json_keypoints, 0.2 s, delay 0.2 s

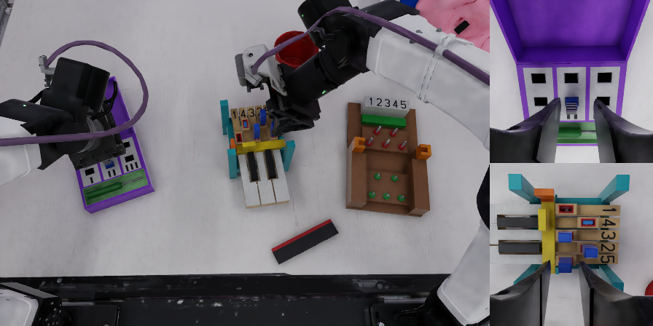R 327 -54 116, -11 67 -74, 99 14 -2, 29. L 295 250 67, 46 16 -87, 37 -93 2, 34. Camera -3 6 699, 40 -1 -92, -1 -100 1
{"right": {"points": [340.5, -134.4, 204.2, 303.2, -57.9, 116.2, 351.6, -50.9, 115.4]}, "left": {"points": [239.6, 230.3, 171.5, 304.6, 224.9, 67.2, 284.7, 275.2, 66.2]}}

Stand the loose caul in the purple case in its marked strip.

{"right": {"points": [339.9, -134.8, 196.4, 304.9, -57.1, 108.6, 352.3, -50.3, 108.8]}, "left": {"points": [232.8, 232.0, 161.3, 294.4, 227.5, 54.9, 274.3, 278.1, 55.0]}}
